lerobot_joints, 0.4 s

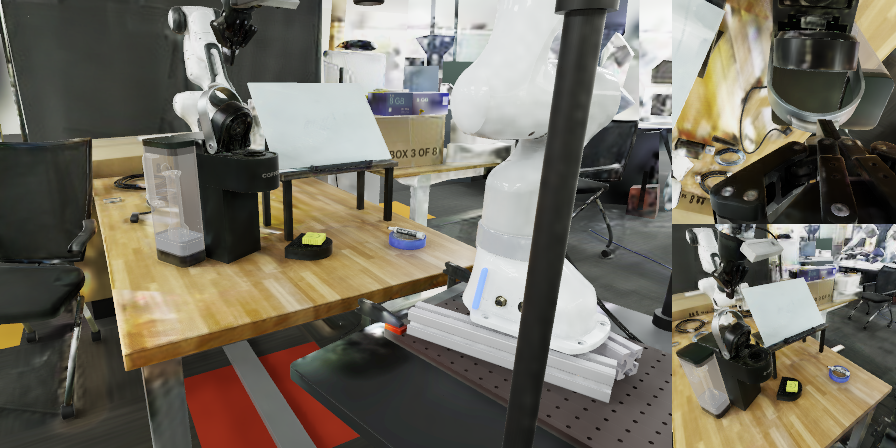R joints -25 8 38 -99 -5 127 -5, 676 126 489, 36 8 -93, -30 95 -3, 0. Camera -330 674 457, 72 -62 -31, -66 -75 0
{"j1.pos": -25.1, "j2.pos": 8.0, "j3.pos": 37.6, "j4.pos": -99.1, "j5.pos": -5.0, "j6.pos": 126.7, "j7.pos": -4.9, "grip.pos": 0}

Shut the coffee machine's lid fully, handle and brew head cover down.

{"j1.pos": -10.7, "j2.pos": 34.6, "j3.pos": 32.9, "j4.pos": -66.5, "j5.pos": -19.5, "j6.pos": 115.9, "j7.pos": 3.6, "grip.pos": 0}
